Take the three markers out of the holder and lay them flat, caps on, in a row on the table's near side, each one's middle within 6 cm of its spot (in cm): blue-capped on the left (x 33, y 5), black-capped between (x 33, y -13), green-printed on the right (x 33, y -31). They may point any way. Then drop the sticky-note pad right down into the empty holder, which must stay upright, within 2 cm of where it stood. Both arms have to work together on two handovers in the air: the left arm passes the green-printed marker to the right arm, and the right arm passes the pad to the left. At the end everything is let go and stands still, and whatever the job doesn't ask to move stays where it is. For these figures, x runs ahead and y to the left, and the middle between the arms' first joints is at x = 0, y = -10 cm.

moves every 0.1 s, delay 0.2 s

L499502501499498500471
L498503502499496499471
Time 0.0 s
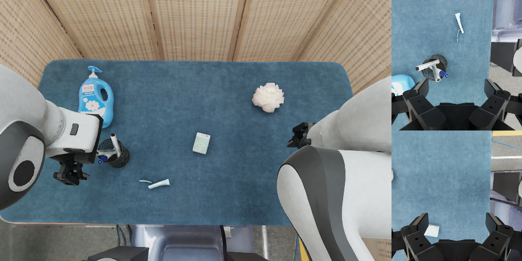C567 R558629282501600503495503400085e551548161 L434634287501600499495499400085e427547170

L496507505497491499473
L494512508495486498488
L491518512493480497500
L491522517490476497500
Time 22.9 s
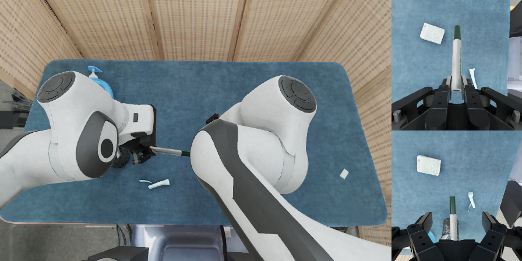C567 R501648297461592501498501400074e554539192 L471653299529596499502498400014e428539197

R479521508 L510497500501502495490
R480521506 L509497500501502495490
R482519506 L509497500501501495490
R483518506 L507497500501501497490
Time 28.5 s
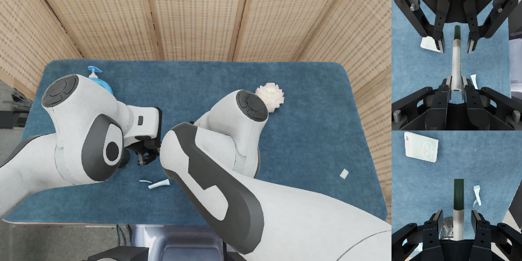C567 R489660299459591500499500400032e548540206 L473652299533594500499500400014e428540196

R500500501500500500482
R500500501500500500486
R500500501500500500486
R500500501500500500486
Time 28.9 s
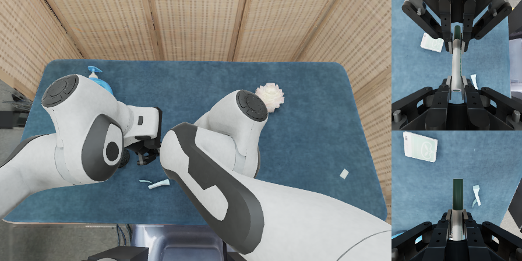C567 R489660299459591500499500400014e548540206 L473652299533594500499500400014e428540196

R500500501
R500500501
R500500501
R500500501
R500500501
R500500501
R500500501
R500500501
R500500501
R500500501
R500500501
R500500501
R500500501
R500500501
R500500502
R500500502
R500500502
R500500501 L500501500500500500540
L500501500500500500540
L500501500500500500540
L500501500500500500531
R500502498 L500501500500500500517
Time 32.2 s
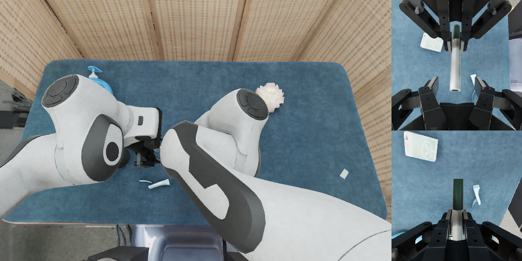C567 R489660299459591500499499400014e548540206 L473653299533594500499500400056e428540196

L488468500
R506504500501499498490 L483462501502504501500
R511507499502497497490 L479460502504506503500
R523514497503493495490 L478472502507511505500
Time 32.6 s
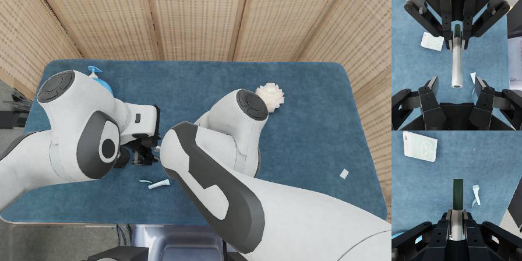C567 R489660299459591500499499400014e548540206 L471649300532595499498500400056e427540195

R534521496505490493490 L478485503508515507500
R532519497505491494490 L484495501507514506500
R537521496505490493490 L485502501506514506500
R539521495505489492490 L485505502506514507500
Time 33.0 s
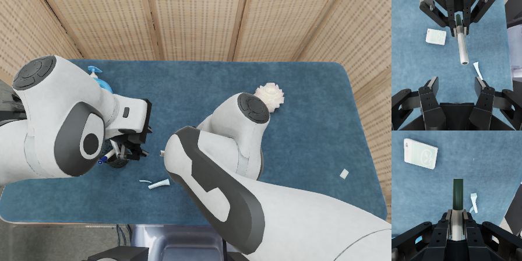C567 R495665297464593499507502400014e548540206 L465643302526597502487506401056e426540191

R543524495505487491490 L484507504507515507500
R533518497504490494490 L487506504506511505500
R534519496504490494490 L487507505506511505500
R536521496504489493490 L486508506506513507500
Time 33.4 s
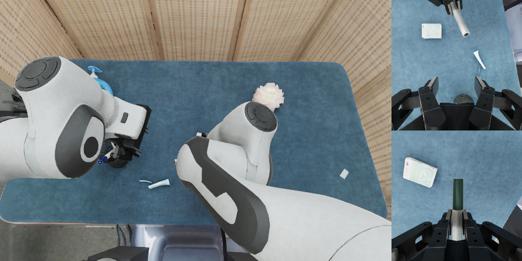C567 R506671294471596499518504402014e549540207 L461645302520598503474509404056e426540191

R542525495504487491490 L484510508507515508500
R534520497503490493490 L488508507505511506500
R535521497503490493490 L488509507505512506500
R537522497503488493490 L487510508505513507500
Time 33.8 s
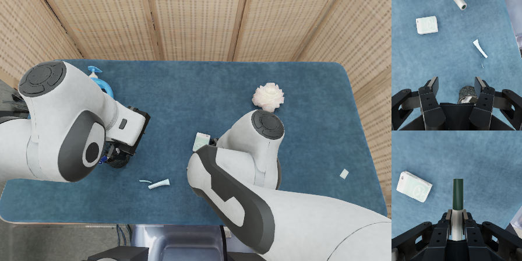C567 R516678292478598498530505405014e549540208 L457647303514599507461511409056e426540191

R542526496503486492490 L485512509505515508500
R534521497503490494490 L489511508504511506500
R535523497502490494490 L488512509503512506500
R537523496502488493490 L487512510503513507500
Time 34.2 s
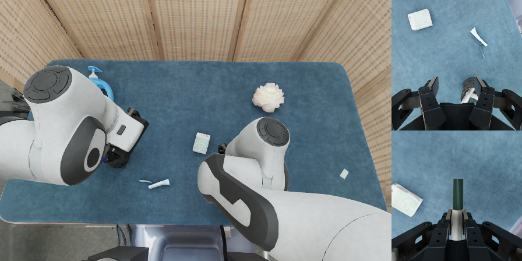C567 R525683290484599498540505408014e550540210 L454649304508599509450512414056e427540191

R542526496502486491490 L485513511504515509500
R533521497502490493490 L489511509503512507500
R533524497501490494490 L488513509503514508500
R533527497501489494490 L485515510503517510500
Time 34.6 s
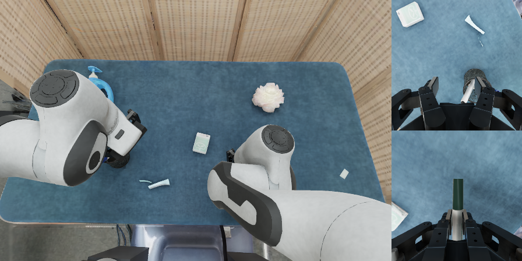C567 R535689288491600498550503413014e550541214 L450651306502599511440510421056e427540193

R529523498501491495490 L487513510503515508500
R525525499501493496490 L485515511503517510500
R520526500501495497490 L483516512503519512500
R513524502501496497490 L480518512503522514500
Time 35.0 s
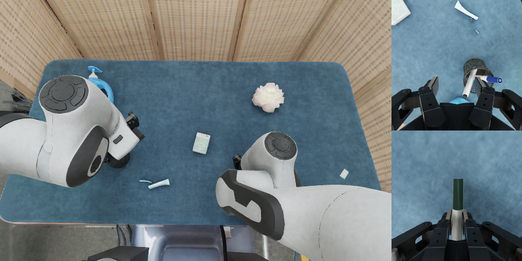C567 R542696286496600498558500418014e550542220 L445655308494599514426505432056e428540196

R510521502501497498490 L481519512502522513500
R507516503 L486516510501517510500
R506510505 L488514509500514508500
R505505506 L490512509500513508500
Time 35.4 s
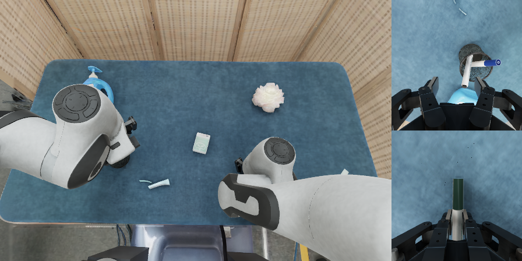C567 R544701285498600497560499420014e550544226 L439659310484597518415496448056e429539199

R504502507 L491510509500512507500
R504501507 L492509508500511506500
R504501507 L495508507500508504500
R504501506 L495508507500508504500
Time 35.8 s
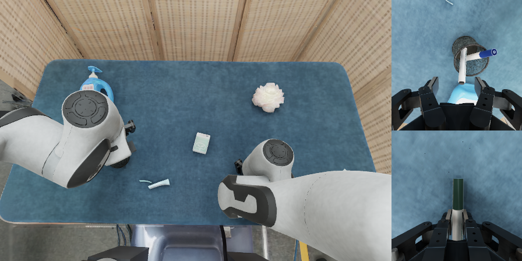C567 R544702285498600498560499420014e549544227 L436661311479596519411490456056e430539201

R504502504 L495508507500508504500
R503502502 L494508507500509505500
R502502501 L495508507500508504500
L498506506500505502500
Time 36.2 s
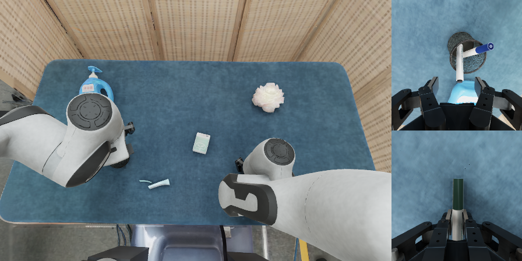C567 R545702287498600499560500420014e550544228 L434662312476595521409485462056e430539203

L500505505500503501500
L501504505
L501503505
L501503505
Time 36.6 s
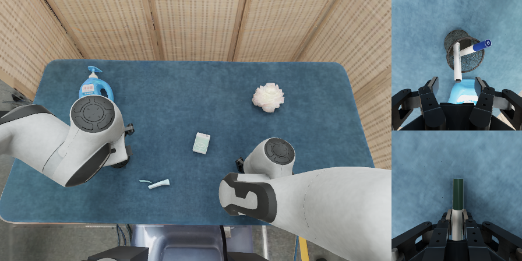C567 R545702287498600498560500420014e550545229 L434663312474594521408483465056e430539204

L501503505
L500502504
L500501503
L500499502
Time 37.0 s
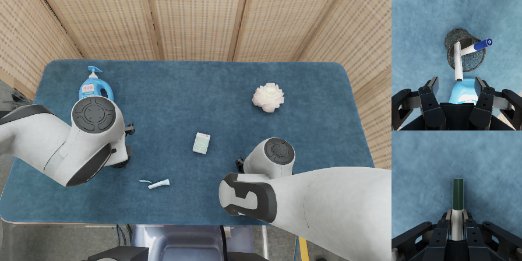C567 R545702287498600498560500420014e550545229 L434664313475594522408483466056e431539205

L500498502
L500498501
hold
hold
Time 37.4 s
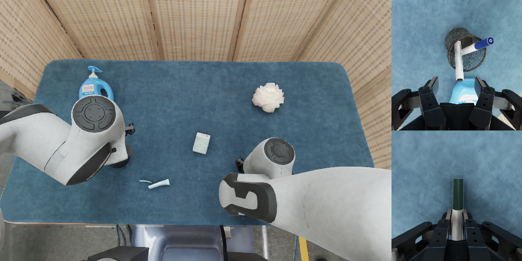C567 R545702287498600498560500420014e550545229 L434664314475594522407483466056e431539206

hold
hold
R499499499500500500540 L498502500499501498478
R499499499500500500540 L496504501499502497478
R499494499500500500540 L491510504497503494479
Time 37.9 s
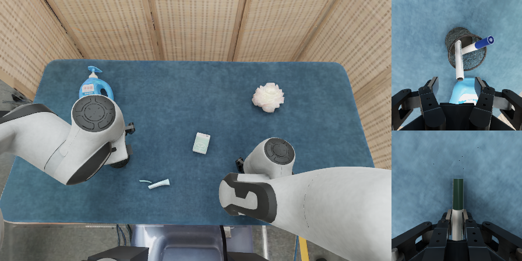C567 R545702287498600498560500420014e550545229 L434664314475594522407483466055e431539206

R499490499500501500531 L488516507496503490495
R499478499500501500519 L486523509495503488500
R499466499500501500508 L486527510495503488500
R498457498 L492526510496502490500
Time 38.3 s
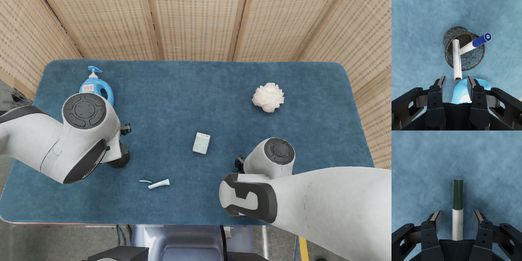C567 R546701287499600499561500421055e550544226 L429667315482596520405488472034e429539210

R497454497 L498522508498501493500
R497457495 L504517507499500495500
R497464493 L506513505500499496500
R498475491 L506507504500499497500
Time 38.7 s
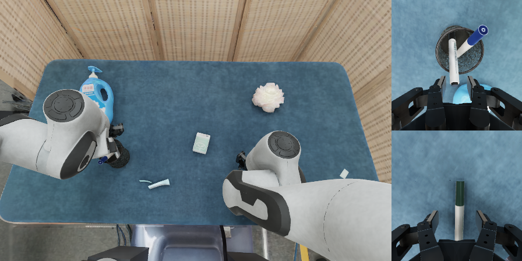C567 R546692289499600499561500421056e551542218 L426673317487598517404491474034e428540216

R499482490 L505505503500499497500
R499486489 L504504503
R499487489 L504504503500499497500
R499486490 L504504502
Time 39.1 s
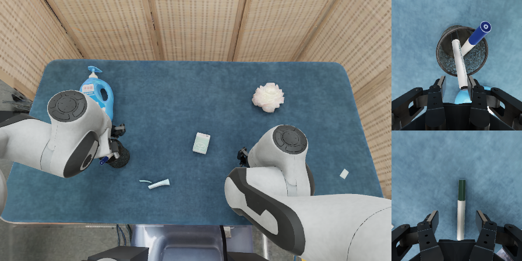C567 R545686289499600500561500421056e553540210 L427675317487598517404492475034e428540219

R499485491 L503505502
R499484491 L503505502501499497500
R500485491 L503504503501498498500
R500488492 L503503502
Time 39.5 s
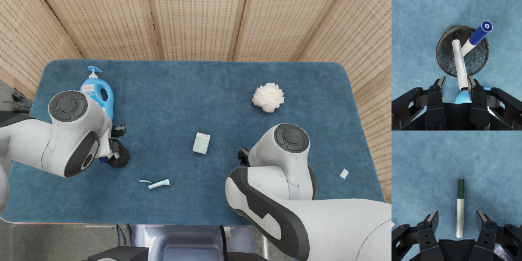C567 R545683289499600499561500421056e553540207 L427677318488598517404492475034e428541220

R500491492 L503502502
R500494491 L503501502
R500495491 L503500502
R500495491 L503500501
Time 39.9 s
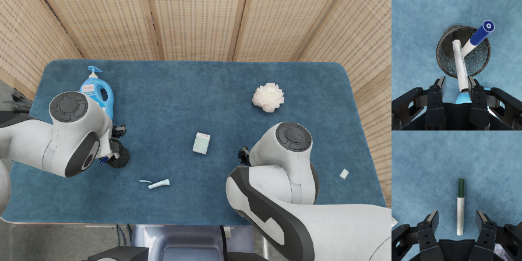C567 R545682289499600499561500421056e553539205 L427677318488598517403493475034e428541221

R500495492 L503500501
R500496494 L503501500
R500497496 L502501500
R500499498
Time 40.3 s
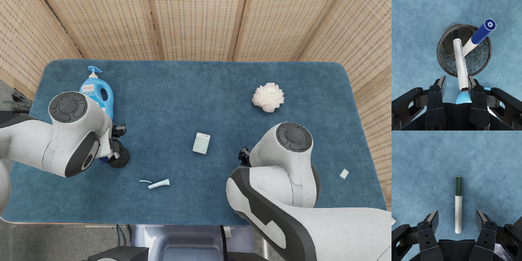C567 R545681287499600498560499420056e554539204 L427677318488598517404493474034e428541221

hold
hold
R500502502
R500502502
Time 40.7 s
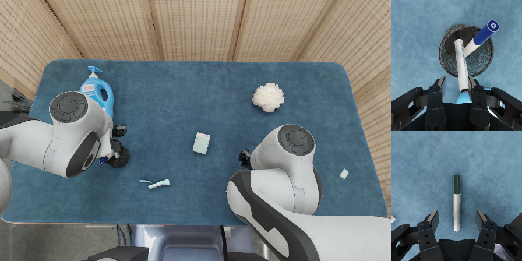C567 R545680286499600499560500420056e554539202 L427677318489598517404494473034e428541222

R500502502
R500502502
R500502502
R500502502
R500502502
R500502502
R500502502
R500502502
R500502502
R500502502
R500502502
R500501502
R500501502
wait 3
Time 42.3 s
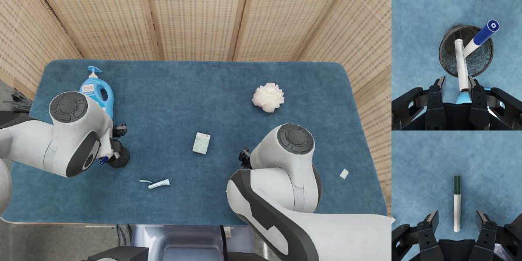C567 R545681287499600498560500420056e554539202 L427677318489598517404494473034e428541222

hold
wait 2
L500496499500501500506
L501493499500501500506
L501485497500500499506
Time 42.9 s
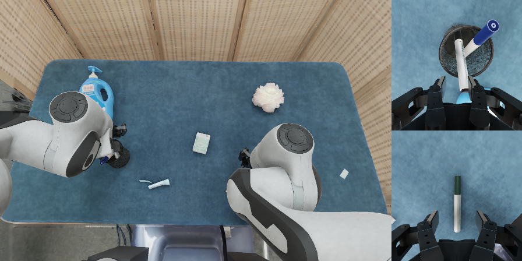C567 R545681287499600498560499420056e554539203 L427677318489598517404494473034e428541222

L501477496
L499469493498499498500
L496462491497498497500
L493462490496497495500
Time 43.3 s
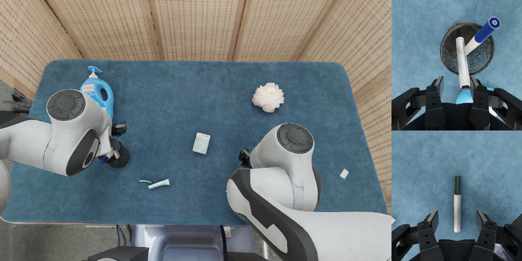C567 R545681287499600498560499420056e554539203 L427674319491598516405496471040e428540219

L490466491496496494500
L493476491497497496500
L497485491498499497500
L502491491
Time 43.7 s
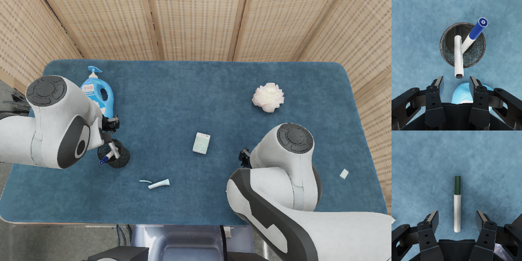C567 R545681287499600498560499420056e554539203 L424666319494599514406499465040e427540214

L504494491
L504494491
L503494491
L503493492
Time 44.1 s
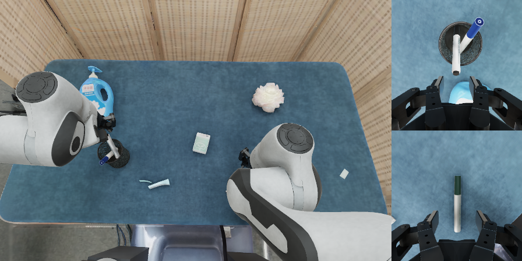C567 R545681287499600498560500420056e554539203 L424666319495599513406500465040e427539213

L501493494
L501495496
L500498496
L500501497
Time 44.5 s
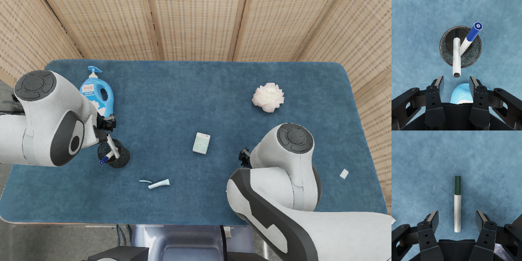C567 R545681287499600498560500420056e554539203 L425664317496599512406500466040e427539211

L500503498
L500503500
L500502502
L500501503
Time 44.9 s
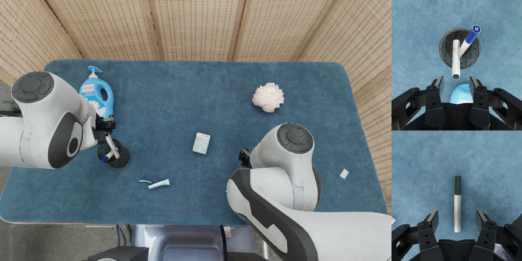C567 R545681287499600498560500420056e554539203 L425664316496599512406500467040e427539210

L500501503
L500501503
L500501503
L500501503
L500501503
L500501503
L500501502
L500501502
L500502501
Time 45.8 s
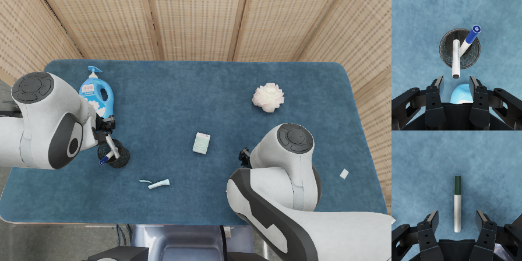C567 R545681287499600498560500420056e554539203 L425664316496599513406500467040e427539210

L500502501
L500504501500500501494
L500507501501500501494
L499513501501500501494
L499519500502500501500
L499524500
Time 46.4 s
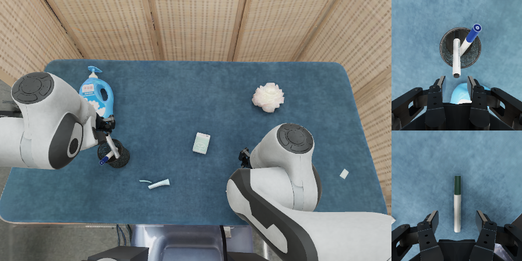C567 R545681287499600498560500420056e554539203 L425665317496599514406501467034e427539211

L498525499
L497523500501499502500
L497519501
L496516501
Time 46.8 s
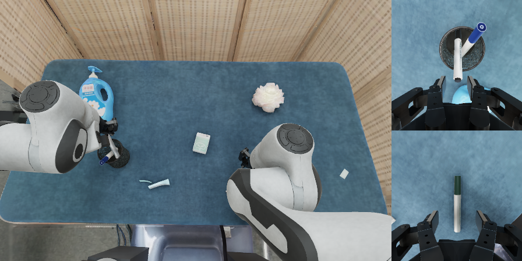C567 R545681287499600499560500420056e554539203 L425671317497599516406502467034e427540215

L496514500
L496512500
L495511500
L495512500
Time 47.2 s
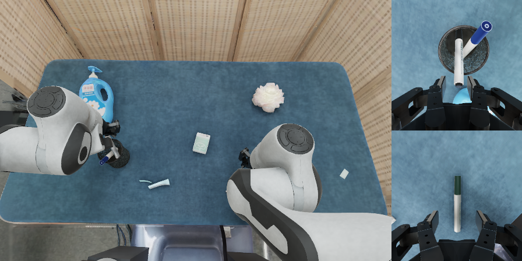C567 R545681287499600499560500420056e554539202 L425674318497599516406502467034e427540219

L495511500
L495509500
L495506500
L495504500
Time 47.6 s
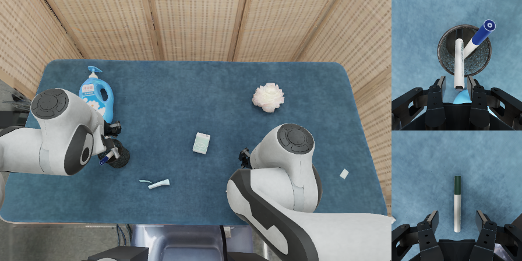C567 R545681287499600499560500420056e554539202 L425677318497599516406502467034e427541221

L495502500
L495502500
L496502500
L497502500
